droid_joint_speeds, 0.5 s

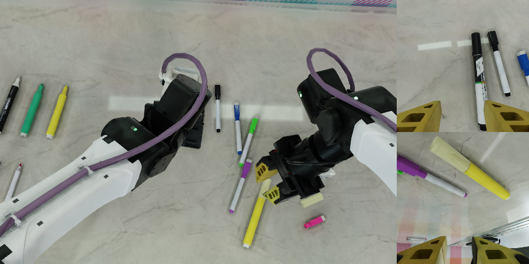R joints 19 112 85 -68 -34 82, 300 -111 95, -25 51 -83, -91 -42 1, 21. L joints -36 115 81 -22 -15 -24, 432 44 86, 60 -11 -80, -14 -99 3, 36. Camera 149 3 755, 35 1 -94, 4 -100 0

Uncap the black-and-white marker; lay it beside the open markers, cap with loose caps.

[0.00, 0.00, 0.00, 0.00, 0.00, 0.00, 0.78, -0.05, 0.21, 0.15, 0.03, -0.04, -0.05, 0.61]
